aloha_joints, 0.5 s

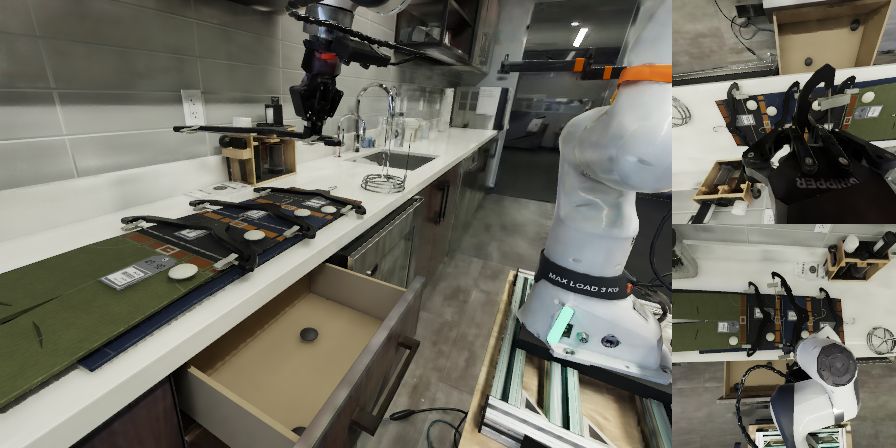R joints 17 -16 -5 -131 -6 126 18, 502 97 446, 17 -1 -98, 7 100 0, 23. Camera 80 649 523, 50 -78 -37, -83 -55 3
[0.303, -0.281, -0.083, -2.294, -0.098, 2.202, 0.318, 0.26]

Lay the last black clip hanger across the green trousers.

[0.351, -0.138, 0.026, -2.224, -0.116, 2.256, 0.529, 0.05]
